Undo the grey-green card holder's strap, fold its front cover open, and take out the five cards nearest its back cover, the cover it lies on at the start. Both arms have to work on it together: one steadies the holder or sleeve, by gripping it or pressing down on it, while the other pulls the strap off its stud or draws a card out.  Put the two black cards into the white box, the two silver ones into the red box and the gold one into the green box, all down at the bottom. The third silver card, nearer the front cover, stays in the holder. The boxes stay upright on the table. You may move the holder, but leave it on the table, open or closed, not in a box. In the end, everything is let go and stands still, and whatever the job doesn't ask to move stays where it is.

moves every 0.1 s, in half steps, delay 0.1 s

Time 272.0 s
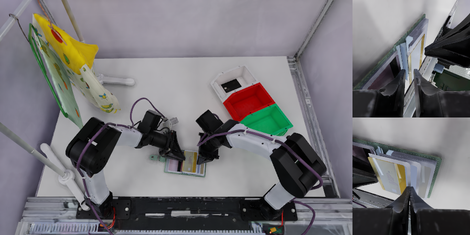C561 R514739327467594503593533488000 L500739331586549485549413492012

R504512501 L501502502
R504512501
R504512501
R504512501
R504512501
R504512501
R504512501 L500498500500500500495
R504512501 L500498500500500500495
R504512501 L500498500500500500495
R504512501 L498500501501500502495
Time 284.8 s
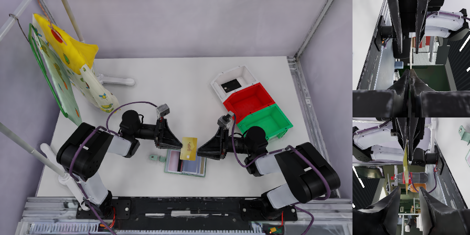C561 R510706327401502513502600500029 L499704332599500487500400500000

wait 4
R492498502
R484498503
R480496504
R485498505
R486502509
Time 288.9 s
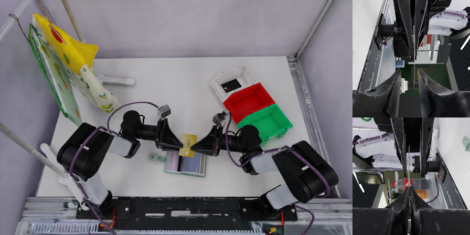C561 R505704329401502517502600500001 L500705331599500485500400499025

R501502489502494499500 L497498505
R529496499500500494500 L480504509499498509474
R559490508498506488500 L461512510502500518474
R577486511496510487500 L451514510504500524483
R590474519494514483500 L447528505509506533500
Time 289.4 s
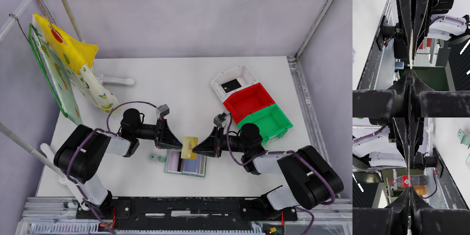C561 R507704328401507515507600498001 L499704333599504487504400500000

R597486528485518473500 L442552502501506544500
R559512513477510474500 L473540488501512535500
R555522514469512468500 L484530482507514540500
R562534518461516464500 L482530483511510547500
R574526529462522460500 L483532487515510552500
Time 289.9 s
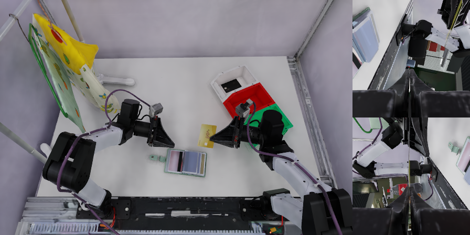C561 R523696336406518528518598498001 L491712336596525488526403501000

R582516532468526458500 L482532491515510554500
R582528526465526457500 L484532490516510556500
R583540524461528456500 L486534494514510556500
R584548527459528457500 L484536497512508557500
R587548529461528456500 L486538502512508557500
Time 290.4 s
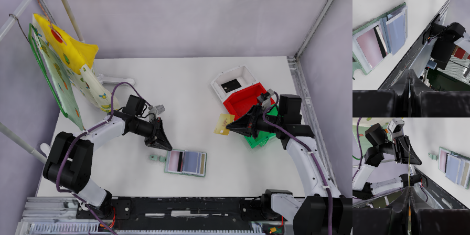C561 R538693345418541540537591482001 L488719335582555487555417495000

R590548530465528457500 L487540504512506557500
R592550531467530456500 L487540506512506557500
R567546518473522467500 L489526506510504543500
R567548520473522469500 L490524509511504541500
R573548525473522467500 L491524511512504542500
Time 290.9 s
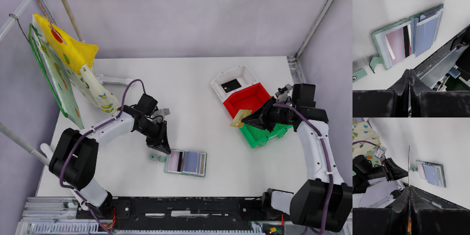C561 R553697352437564545552577463001 L486728334560579488578439490000

R565540525478520471500 L497516511509504535500
R573540531478522469500 L505522509510502537500
R577544530477524468500 L505528509509500541500
R567540525479522473500 L507522508509500535500
R572542527480522471500 L507510508507500523500
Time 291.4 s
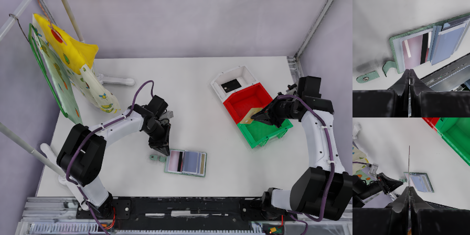C561 R565700357454577545559564451001 L485734335539591490590459486000

R568542522478522471500 L503494510506498511500
R569540526481522473500 L502486512506498504500
R555536520483518478500 L506484511
R549536514484516482500 L507482510
R544532511484516484500 L509484510
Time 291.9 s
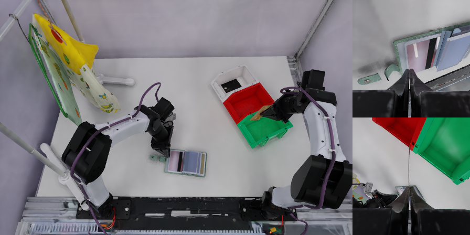C561 R575704362470585544562552441001 L485736335532594491593467485000

R542528514485516486500 L508488504
R540528512485516486500 L504494499
R535526510486514488500
R532526509486514490500
R532526507487514492500
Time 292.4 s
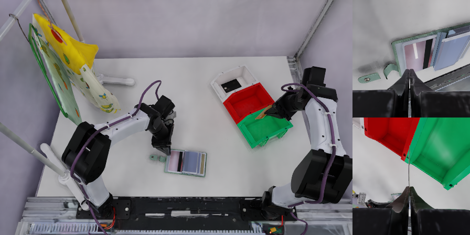C561 R580705364479588542563545437001 L485735336532594492593467485000

R532526509487514492500
R527526506487514494500
R523522505490512495500
R517520501491512497500
R515520501491510497500
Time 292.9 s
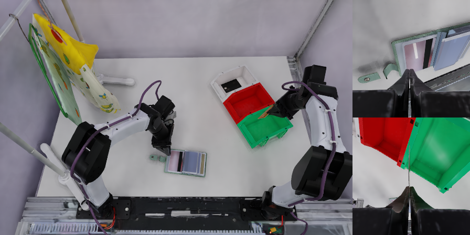C561 R583706365483590541564542435001 L486735336532594492593467485000

R513518502491510499500
R513518502491510499500
R511516501492508501500
R506510500496506499500
R502504499
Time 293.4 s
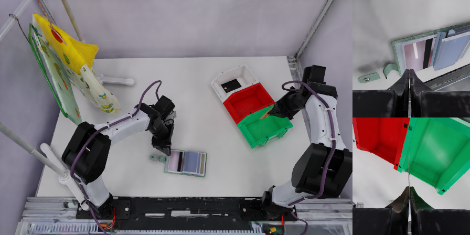C561 R584709365485591539562539431001 L486735336532594492593467485000

hold
hold
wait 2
R498530501
R499560503
R499566503
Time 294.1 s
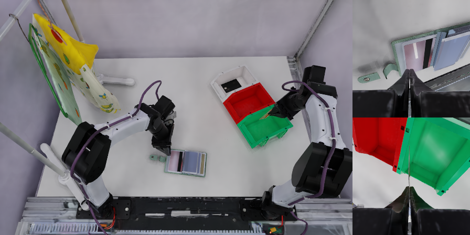C561 R585710365486591538560538430001 L486735336532594492593467485000

R499572504
R502562514
R502564514
R502560512
R501550510
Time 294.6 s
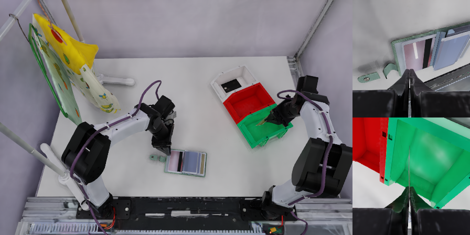C561 R584722364486592537560538430001 L486735336532594493593467485000

R501542510
R500538506
R501536504
R501534502
R500534500
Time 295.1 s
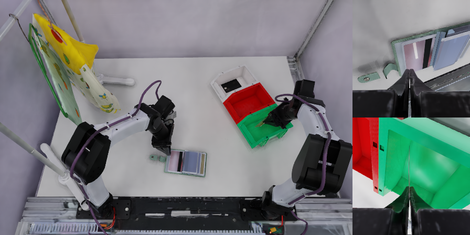C561 R585727365486591539560539430001 L486735336532594493593467485000

R500534500
R499534498
R497528499498500501522
R497522497498500501522
R499518496498500501519
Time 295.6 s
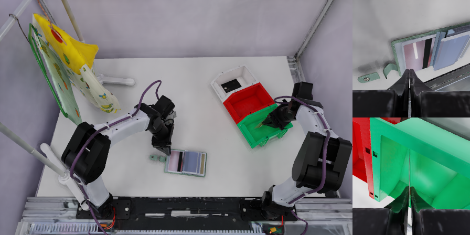C561 R585730366486591539560539430011 L486735336532594493593467485000

R499518496
R498518494
R498518494
R498516494
R499510496
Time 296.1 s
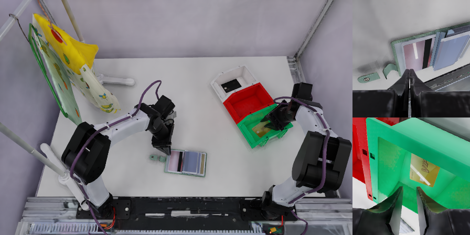C561 R585731365486591539560539430021 L486735336532594493593467484000

hold
hold
hold
hold
hold
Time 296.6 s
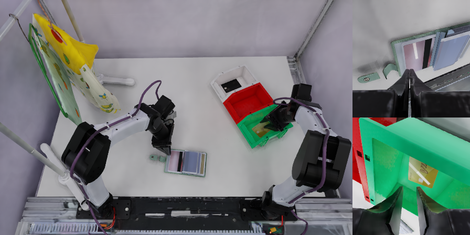C561 R585732365486591538560538430021 L486735336532594493593467484000

R501470496
R501440491
R503412489
R503412495
R493400490506496500490
R482400476503492503490
R474398471501490504493
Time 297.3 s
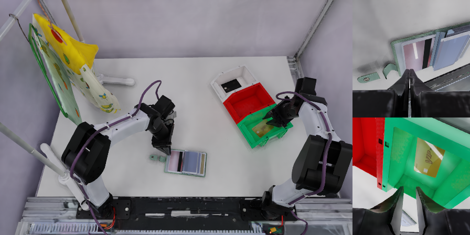C561 R585723365486592538560538430016 L486735336532594493593467484000

R452408461505482509500
R432426451506476511500
R411444438503468516500
R427460450502474514500
R426474446500474515500
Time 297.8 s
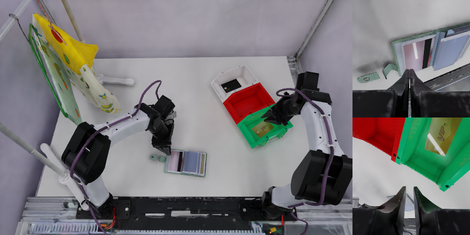C561 R577710360480590538564542436012 L486735336532594493593467484000

R423482443501472516500
R408482437504468518500
R427478450505472515500
R426480454505474515500
R425484455505472515500
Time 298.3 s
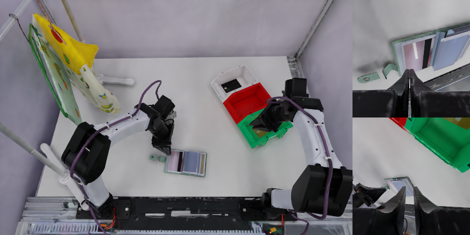C561 R564709352468588535569547445012 L486735336532594493593467484000

R409492445504468518500
R428486458507476515500
R430488464510478518500 L500506500
R427494469510478518500 L500512500
R410502462509474520500 L502516499
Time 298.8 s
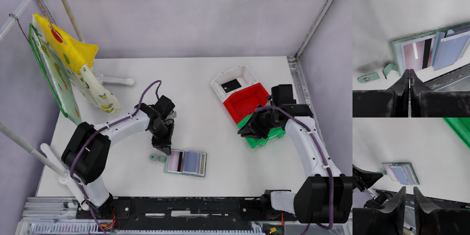C561 R552711344458586529574551456012 L486735336533594493593467484000

R428496473508480518500 L499516498
R428496479509482520500 L501520497
R427500482511482520500 L501522497
R412510474509476522500 L501526497
R429502477508480518500 L501524496
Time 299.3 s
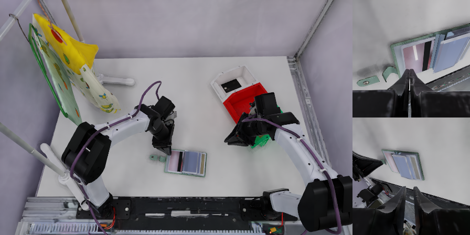C561 R539716338449583523575556466012 L486736336533594494593466484000

R432500484509482520500 L499522496
R427504488511482520500 L499520496495498504500
R434506485508482518500 L497520497495498504500
R434510484506482519500 L496524495495498504500
R436512489506484517500 L496528495495498504500
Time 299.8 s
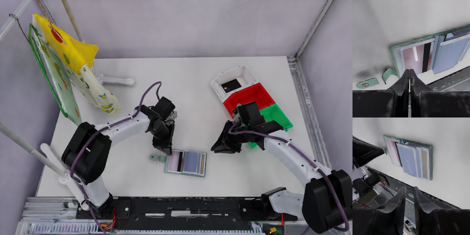C561 R527720333440578518575562477012 L487736336534594495592466483000

R428518485506482517500 L496532495495498504500
R423520483504480518500 L499530496
R425522488504484520500 L499524498
R424520493506486519500 L499518498
R427520496506488517500 L499518498
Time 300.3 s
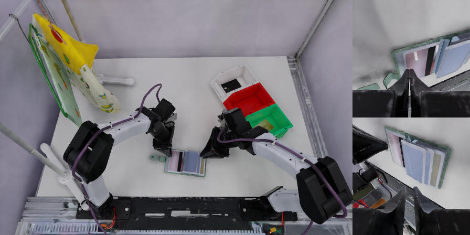C561 R516727329435575512573566485012 L486739336534594494593466484000

R433514501505490515500 L497520499
R443508506507492515500 L497522497
R460500507506496511500 L496520495495500504500
R468500504505496509500 L497520497
R472500505504498507500 L497518497
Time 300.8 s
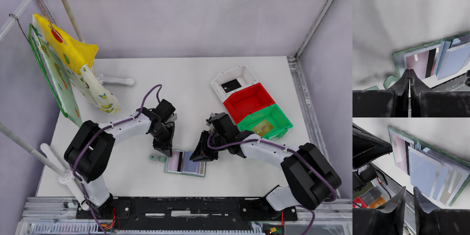C561 R507732329431572510571570489012 L487740336534594494593466484000

R472506505502498506500 L497518497
R474506504 L497516497
R476506504 L497516497
R476504504504498505500 L497518497
R477502505504498505500 L497518497
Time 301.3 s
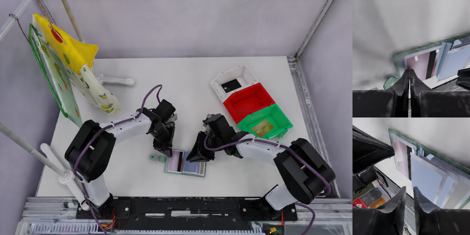C561 R503735329430571509570570489012 L487741336534594494593466484000

R480500504504498505500 L496516495
R486498502 L495514497
R488492502 L495514497
R490492501 L495514497
R492494501 L495514497
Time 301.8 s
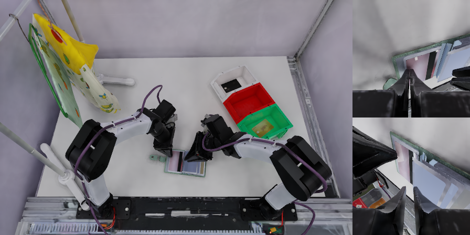C561 R502736330429570509569571490012 L487741336534594493592465484000

R491494499 L493514498
R494494500 L493514498
R494496500 L493514498
R496496501 L493514498
L493514498
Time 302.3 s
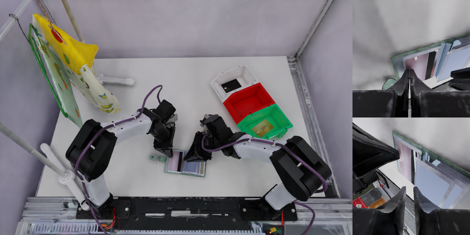C561 R501735329429569510569572491012 L487741336534594493592465484000

L493512498
L493514498
L493512498
L493512498
L493514498
R496506501 L493512498
R494514500 L493514498
R494522500 L493514498
R496528499 L493512498
R506522498 L493512498
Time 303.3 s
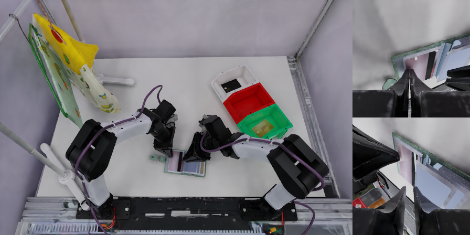C561 R500737330428569509569572491012 L487741336534594493592465484000

R516516497 L493512498
R523510495 L493514498
R527508493 L493514498
R529506493 L493514498
R531502492 L493512498
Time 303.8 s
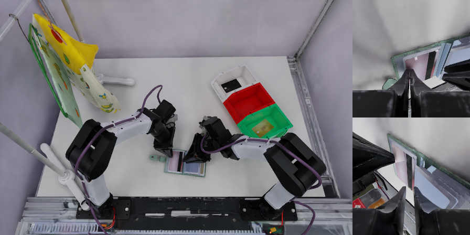C561 R500739329428569509568572490012 L487741336534594493592465484000

R533500491 L493512498
R534498489 L493514498
R528500489 L493514498
R524502488 L493514498
R511494488499498492500 L493514498
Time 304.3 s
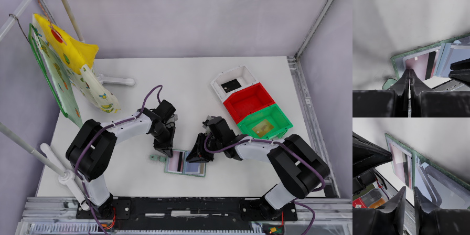C561 R503738330428568510568573490012 L487741336534594493592465484000

R503484489498498488500 L493514498
R498486492498498482500 L493514498
R493490498497498478500 L493512498
R490494501499500477500 L493514498
R494502502496500476500 L493514498
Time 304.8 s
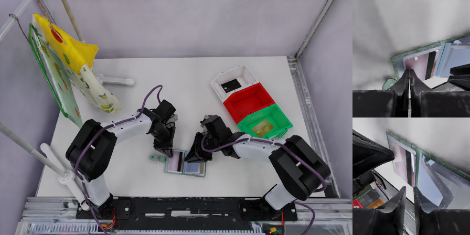C561 R501736329432572509572569491012 L487741336534594493592465484000

R503512497495502478500 L493514498
R511516496494502483500 L493514498
R515514495496502489500 L493512498
R511508496498502492500 L493512498
R510506497498502494500 L493514498
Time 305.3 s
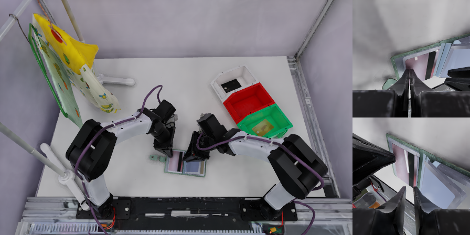C561 R500737330437577509577564491012 L487741336534594493592465484000

R508506498496502495500 L493514498
R508504498 L493514498
R504502499 L493514498
L493514498
L493514498
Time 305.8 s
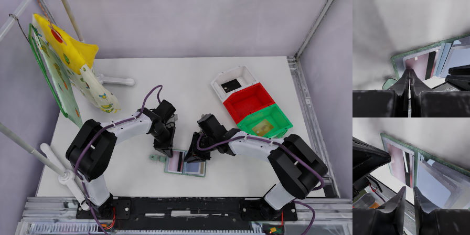C561 R502738329439579508578561489012 L487741336534594493592465484000

R499496503 L493514498
R499496503 L493512498
R499496503 L493514498
R499498503 L493514498
R499498503 L493514498
R494502502 L493514498
R490508503 L493512498
R487510504 L493512498
R484514503 L493512498
R480512504 L493514498
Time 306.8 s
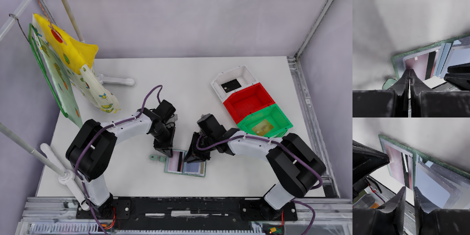C561 R501739329440580507579560488012 L487741336534594493592465484000

R478510505 L493514498
R483506506 L493514498
R487502504 L493512498
R490500503 L493514498
R490498503 L493514498
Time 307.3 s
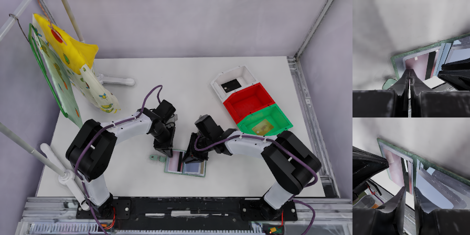C561 R500740329440580507579561488012 L487741336534594493592465484000

R490500501 L493512498
R492500501 L493512498
R492500501 L493514498
R496500501 L493514498
L493512498
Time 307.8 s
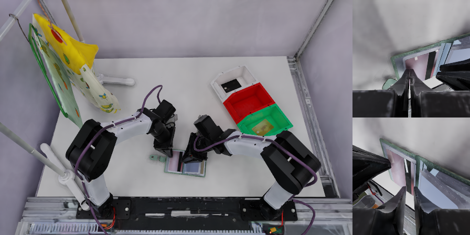C561 R499740330439579508578561489012 L487741336535594493592465484000

L493512498
L493514498
L493514498
L493512498
L493514498
L493514498
R501504497 L493514498
R504508499 L493512498
R504508499 L493512498
R504506499 L493512498
R503506497 L493512498
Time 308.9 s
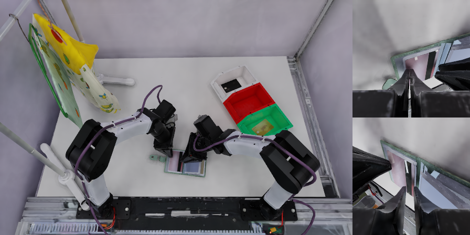C561 R498741330439579508578562489012 L487741336535594493592465484000

R503504497 L493512498
R503504497 L493514498
R505506496 L491514499
R505506496 L493512498
R505504496 L493514498
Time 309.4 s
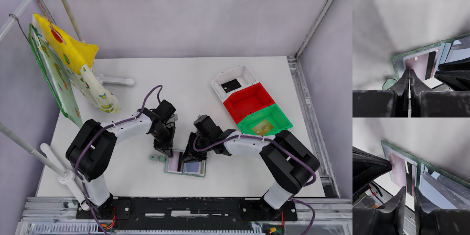C561 R498741330439579509578562489012 L487741336535594493592465484000

L493514498
L493514498
L493512498
L493514498
L493512498
L493514498
L493512498
R497502499 L493514498
R496504499 L493512498
R494506500 L493514498
R494508502 L493514498
R492508502 L493514498
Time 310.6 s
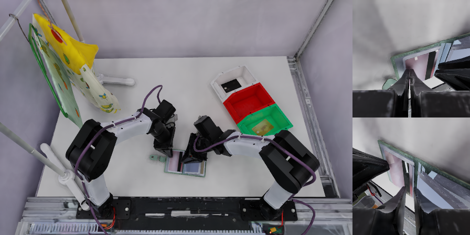C561 R499741330439579508578561489012 L487741336535594493592465484000

R492510501 L493512498
R492506501 L493514498
R494506500 L491514499
R491500499 L493514498
R489496499 L493514498
